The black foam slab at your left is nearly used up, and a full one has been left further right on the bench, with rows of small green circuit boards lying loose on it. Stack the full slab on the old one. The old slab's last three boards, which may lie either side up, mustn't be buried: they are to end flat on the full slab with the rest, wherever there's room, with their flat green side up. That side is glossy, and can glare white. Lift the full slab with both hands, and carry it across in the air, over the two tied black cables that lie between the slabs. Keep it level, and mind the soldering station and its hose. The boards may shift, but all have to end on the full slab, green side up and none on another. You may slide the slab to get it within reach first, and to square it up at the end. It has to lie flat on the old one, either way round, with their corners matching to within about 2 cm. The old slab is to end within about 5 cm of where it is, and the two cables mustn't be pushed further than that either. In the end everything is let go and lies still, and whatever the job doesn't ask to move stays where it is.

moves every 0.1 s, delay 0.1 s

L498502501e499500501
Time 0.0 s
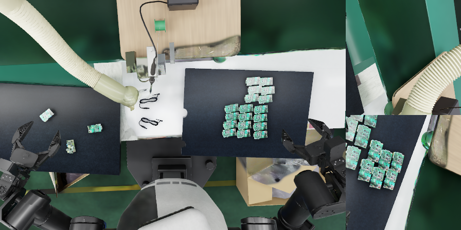C599 R609731208477582553592502538093e593710111 L388731209530557577594499465092e424713100

L494507502500502501500e495501504
L487514505499504502500e489501508
L482521506498506502500e483501512
L478527507498508503500e479501515
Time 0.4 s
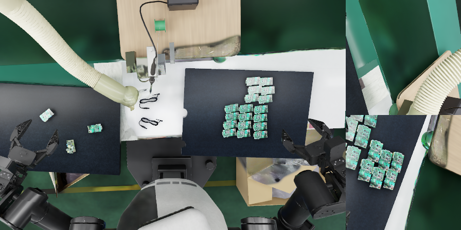C599 R609731208477582553592502538093e593710111 L384735210531558575592501461092e421713101

L476533505496509504500e477500517
L475537503495510504500e475499519
L475538500494512504500e473498521
L476540496493512504500e474496521
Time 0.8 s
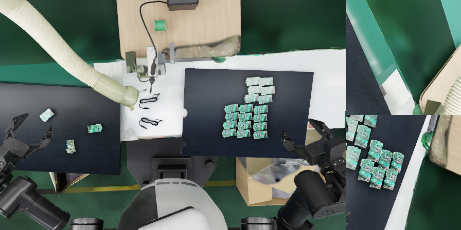C599 R609731208477582553592502538093e593710111 L375748211538564567585504448092e412713108

L478538493493511504500e475495520
L480535489492511503500e478494519
L482530487492510503500e480494518
L485524488494508502500e483494515
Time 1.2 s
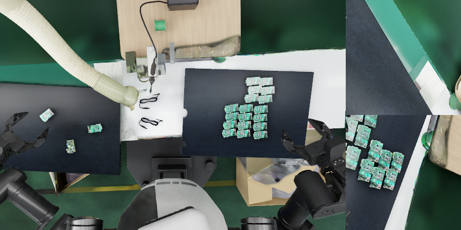C599 R609731208477582553592502538093e593710111 L366763207544573553575503434092e403711116

L490518490495507502500e488495511
L494511493496504501500e493497507
L498504498e497499503
hold
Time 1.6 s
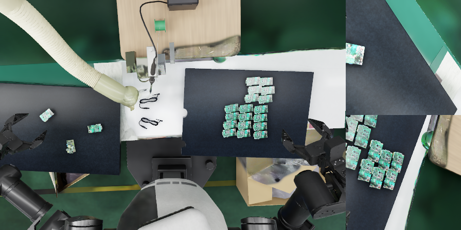C599 R609731208477582553592502538093e593710111 L363769204546577545570500428092e398709120

hold
hold
hold
L500506502500502500464
L500512503500504500464
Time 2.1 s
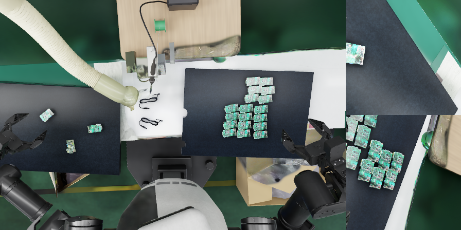C599 R609731208477582553592502538093e593710111 L363769204546577544569500428090e398709120

L500515504500505500469
L500514505500505500485e484489508
L499514505500505499500e483488509
L499516501499506500500
